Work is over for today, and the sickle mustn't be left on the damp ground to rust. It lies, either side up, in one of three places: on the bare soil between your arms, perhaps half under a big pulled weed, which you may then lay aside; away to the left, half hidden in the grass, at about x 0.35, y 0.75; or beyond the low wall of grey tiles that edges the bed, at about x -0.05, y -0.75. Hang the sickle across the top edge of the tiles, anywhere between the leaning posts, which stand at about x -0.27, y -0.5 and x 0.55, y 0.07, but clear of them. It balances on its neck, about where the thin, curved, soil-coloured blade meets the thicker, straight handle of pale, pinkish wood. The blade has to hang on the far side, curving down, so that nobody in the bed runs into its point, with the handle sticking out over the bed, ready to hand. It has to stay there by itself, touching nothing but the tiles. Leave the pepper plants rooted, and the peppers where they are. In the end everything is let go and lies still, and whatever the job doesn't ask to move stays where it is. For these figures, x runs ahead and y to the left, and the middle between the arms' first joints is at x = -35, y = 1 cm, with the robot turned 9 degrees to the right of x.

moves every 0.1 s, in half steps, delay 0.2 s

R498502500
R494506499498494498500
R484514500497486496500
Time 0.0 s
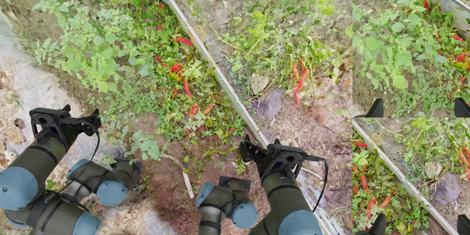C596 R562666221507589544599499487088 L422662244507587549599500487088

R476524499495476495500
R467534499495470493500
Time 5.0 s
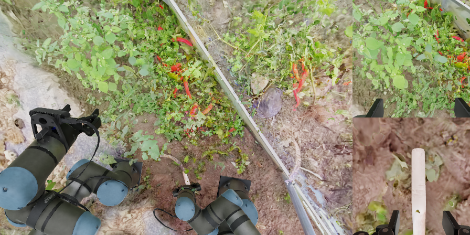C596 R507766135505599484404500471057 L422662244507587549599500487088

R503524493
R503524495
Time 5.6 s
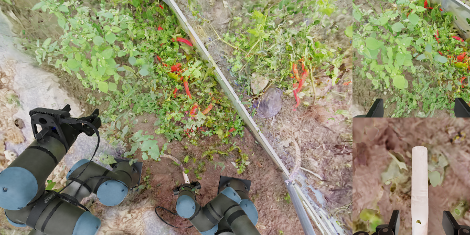C596 R507774133504599485404500471057 L422662244507587549599500487088

R501512496500500500460
R500502498500500500460
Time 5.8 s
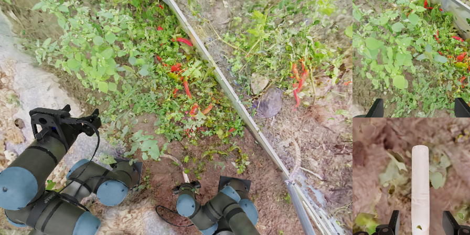C596 R507777133504599485404500471057 L422662244507587549599500487088

R500502498500500500460
R500500498500500500463
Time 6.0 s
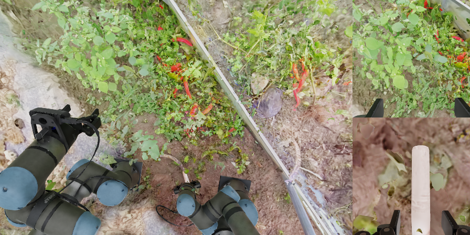C596 R507777133504599486404500471046 L422662244507587549599500487088

R500500500500500500478
R502494500500500500481
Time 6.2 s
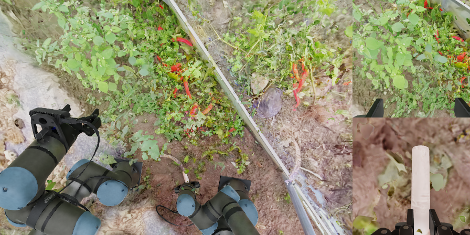C596 R507777133504599486404500471020 L422662244507587549599500487088

R500500500500500500481
R502496500500500500481
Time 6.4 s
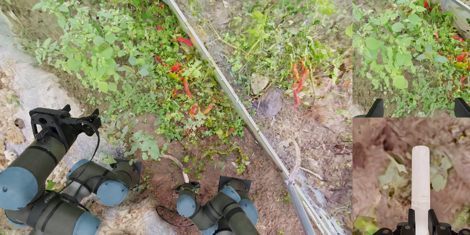C596 R507777133504599486404500471019 L422662244507587549599500487088

hold
hold
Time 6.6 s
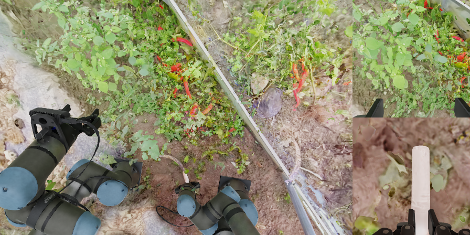C596 R507777132504599486404500471019 L422662244507587549599500487088

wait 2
R498488502
R498476502
R499466504
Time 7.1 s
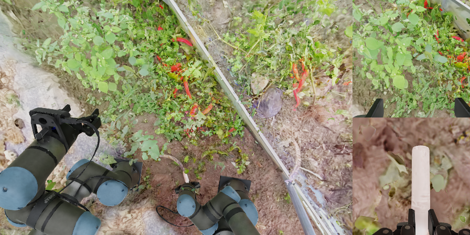C596 R508777132504599485404500471019 L422662244507587549599500487088

R499466504
R499466504
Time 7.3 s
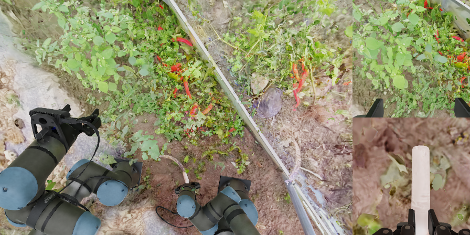C596 R507774133505599485404500471019 L422662244507587549599500487088

R499466504
R498466502
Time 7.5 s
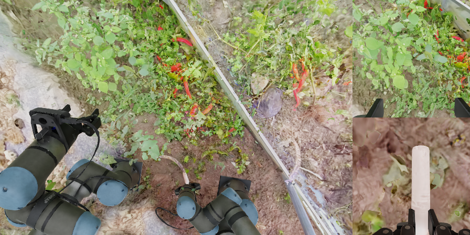C596 R507771133504599485404500471019 L422662244507587549599500487088

R499466504
R498478502
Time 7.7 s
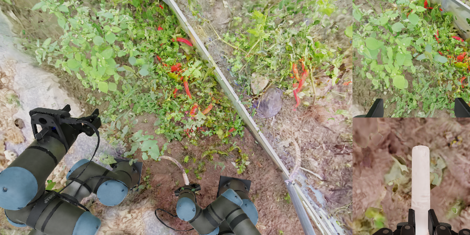C596 R507768133504599485404500471019 L422662244507587549599500487088

R500490502
hold
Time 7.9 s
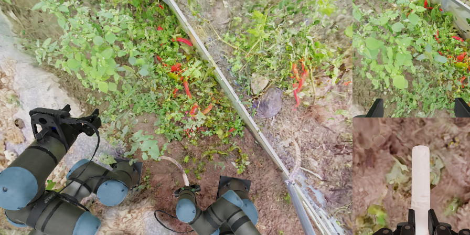C596 R507765133504599485404500471019 L422662244507587549599500487088

hold
R502494512502504498490
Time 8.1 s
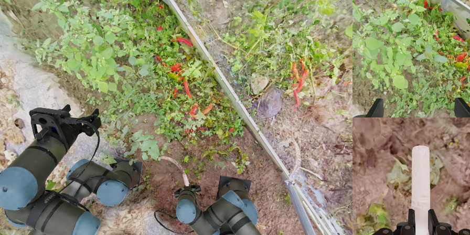C596 R507765133504599485404500471019 L422662244507587549599500487088

R512478543506518489490
R529452589513538480490
R551422628520556469490
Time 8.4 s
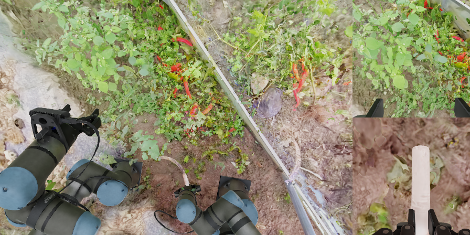C596 R508764135505599486404501472019 L422662244507587549599500487088

R576396649523568464490
R603370653526574458490
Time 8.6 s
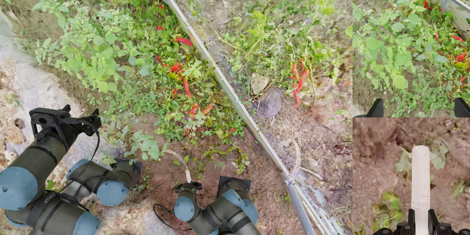C596 R511760143511599489402509485019 L422662244507587549599500487088

R627350641530578455490
R640336619530576453490
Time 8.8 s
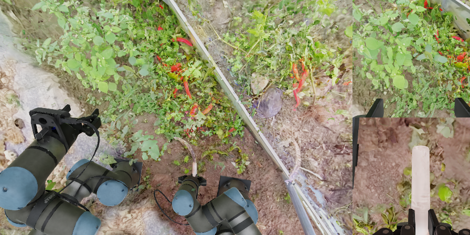C596 R518750157521598493403521507019 L422662244507587549599500487088

R642338591528570458490
R632350564525558462490
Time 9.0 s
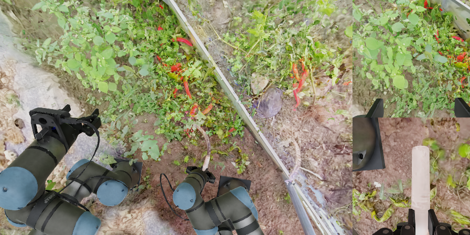C596 R529736169533594495411533533019 L422662244507587549599500487088

R607378539520544471490
R568420521513528480490
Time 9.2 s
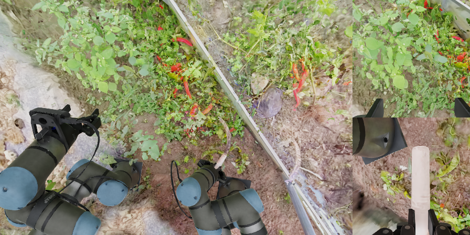C596 R542722177544589495426540553019 L422662244507587549599500487088

R529464508507514491490
R508490503
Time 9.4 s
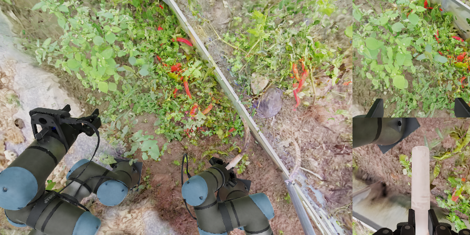C596 R551711180552585494437543565019 L422662244507587549599500487088

hold
hold
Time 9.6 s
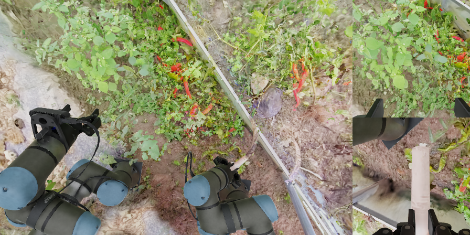C596 R554708181554584493441543568019 L422662244507587549599500487088

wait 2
R504502501496502499490
R516504502485508494490
R535508501468518486490
R551508503453528481490
